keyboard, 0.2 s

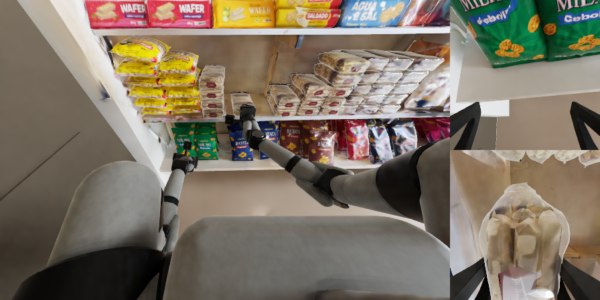R 99 359 646, -12 3 99, 0 -100 3, 50. L -232 621 527, -15 66 73, 97 24 -2, 89. Base. Camera 415, 0 72 70, 100 0 0

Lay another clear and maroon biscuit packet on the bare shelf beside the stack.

R> a5 f5 w2 i1 x6
